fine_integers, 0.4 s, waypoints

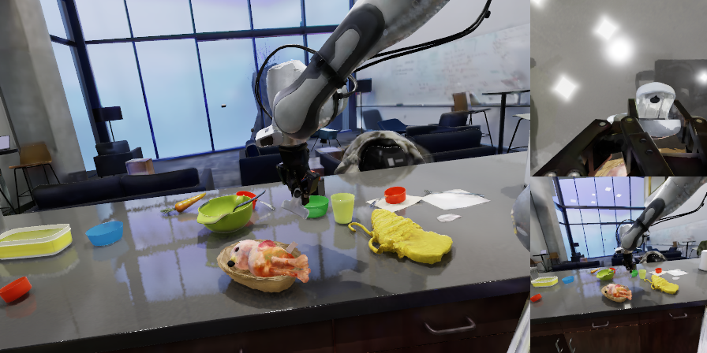R 544 -75 156, 12 -20 -97, -99 6 -14, 32. Camera 27 492 425, 73 -64 -25, -67 -73 -11
54436,-7477,15600,20903,-22526,3648,3185

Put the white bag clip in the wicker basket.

53923,30,15262,21982,-19552,4058,2
